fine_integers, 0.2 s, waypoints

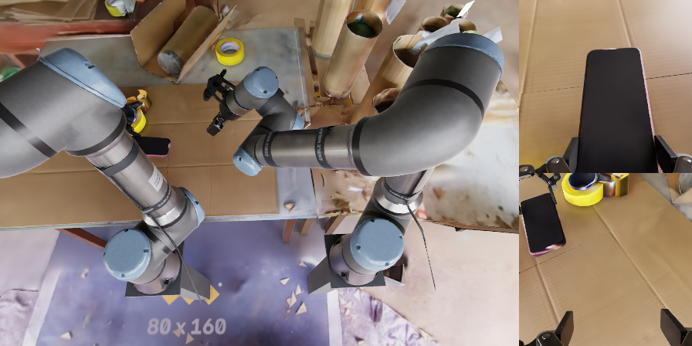R 439 112 150, 27 50 -82, 88 -47 1, 87. L 410 407 64, -6 -57 -82, -99 11 0, 77. Camera -159 -20 928, 45 -1 -89, -4 -100 -1
43880,11219,15012,-23487,-14103,-7389,8734,41035,40724,6360,17629,-19618,5525,7701

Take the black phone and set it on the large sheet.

43883,11218,15012,-23470,-14123,-7383,8760,35070,48441,4390,19252,-18355,6032,3680
